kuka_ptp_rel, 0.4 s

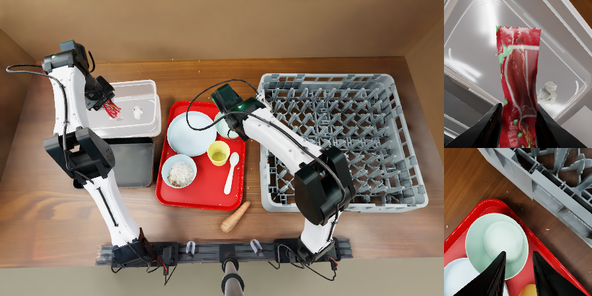R joints 32 113 89 -50 23 81, 400 -73 123, 41 -18 -90, -75 -63 -21, 29. L joints 18 142 141 -81 0 -27, 487 398 131, 13 5 -99, 71 -70 6, 34. Camera 34 8 862, 35 -1 -94, -3 -100 0

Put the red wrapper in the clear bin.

R: PTP_REL {A1 0.01, A2 -0.08, A3 0.01, A4 0.16, A5 0.12, A6 0.11}
R: GRIP(29.1)
L: PTP_REL {A1 0.15, A2 -0.93, A3 -17.60, A4 17.00, A5 0.06, A6 0.05}
L: GRIP(31.4)
